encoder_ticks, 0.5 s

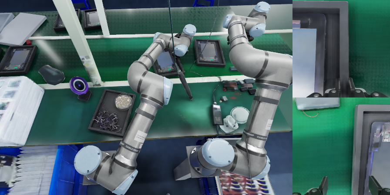R joints -109 -142 -47 -71 95 169, 785 -662 130, 19 3 -98, 13 99 5, 67. L joints -120 -160 -28 -71 99 -37, 769 -260 26, 23 4 -97, 15 -99 -1, 15. Camera -142 43 936, 52 -3 -85, -6 -100 0
810,429,1508,1244,3127,3970,67,688,229,1725,1239,3171,1621,15

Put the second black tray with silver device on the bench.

810,429,1508,1244,3127,3970,66,694,269,1730,1171,3199,1596,0
